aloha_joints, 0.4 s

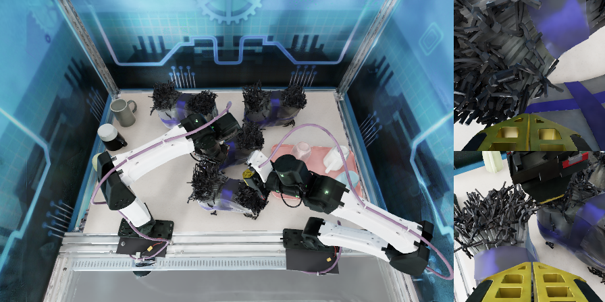R joints 63 47 49 -33 0 0, 133 -49 256, 39 76 -52, 89 -46 -1, 0. L joints -53 92 92 -77 -10 -36, 218 59 211, 28 -7 -96, -29 -96 -2, 0. Camera -197 -9 963, 50 3 -86, 7 -100 0
[-0.929, 1.607, 1.609, -1.342, -0.176, -0.621, 0.00, 1.098, 0.814, 0.854, -0.578, -0.003, 0.001, 0.00]

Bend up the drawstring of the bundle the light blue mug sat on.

[-0.907, 1.634, 1.529, -1.352, -0.075, -0.692, 0.00, 1.098, 0.814, 0.854, -0.580, -0.003, 0.001, 0.00]
